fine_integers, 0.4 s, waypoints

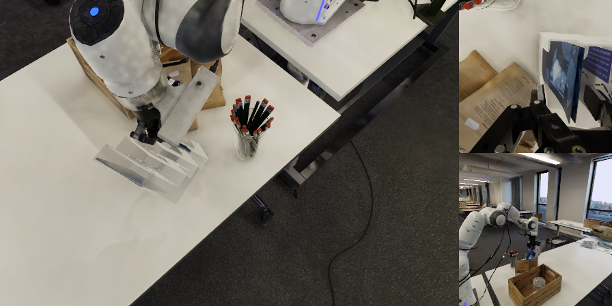R 627 160 198, -17 -6 -98, 93 32 -18, 49. Camera 789 527 827, -31 -34 -89, -74 67 1
62658,15991,19784,-17567,-24697,2218,4911

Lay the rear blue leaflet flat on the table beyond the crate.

62577,15974,17165,-17681,-24618,2224,4986
